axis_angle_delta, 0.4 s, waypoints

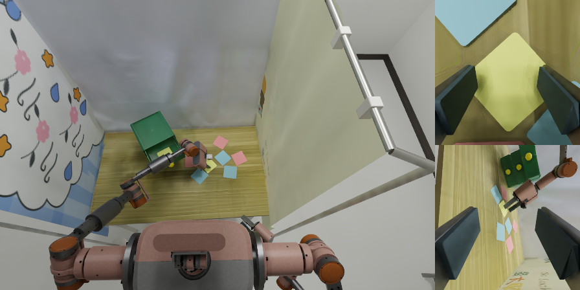R 169 -200 180, 72 63 -28, 43 -8 90, 47. L 536 -32 30, 0 -41 -91, -100 1 -1, 53. Camera -8 -49 1373, 44 -3 -90, -2 -100 2

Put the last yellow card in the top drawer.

right position: -0.1 0.3 0.0; rotation: 0.68 0.16 0.72 0.4; gripper: 4.7
left position: -0.6 -0.6 -0.6; rotation: 0.51 0.65 -0.56 0.7; gripper: 5.2
